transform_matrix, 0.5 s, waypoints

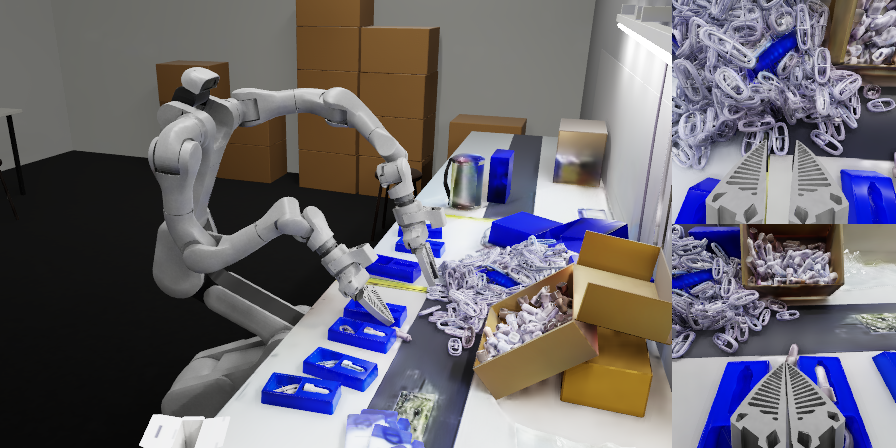R 403 -191 37, 68 -15 -72, -21 -98 0, 0. L 509 32 68, 37 -6 -93, -14 -99 0, 46. Base. Camera 541 -1634 836, -18 92 -34, 98 19 0
right matrix: 0.702 -0.213 0.680 0.403 -0.150 -0.977 -0.151 -0.191 0.697 0.004 -0.718 0.037; gripper: 0.000
left matrix: 0.918 -0.144 0.370 0.509 -0.132 -0.990 -0.058 0.032 0.374 0.005 -0.927 0.068; gripper: 0.046
base: 0.000 0.000 0.000

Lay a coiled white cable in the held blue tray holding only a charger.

right matrix: 0.608 -0.347 0.714 0.433 -0.221 -0.938 -0.268 -0.202 0.763 0.005 -0.647 0.062; gripper: 0.033
left matrix: 0.918 -0.143 0.369 0.509 -0.131 -0.990 -0.059 0.032 0.374 0.006 -0.927 0.068; gripper: 0.045
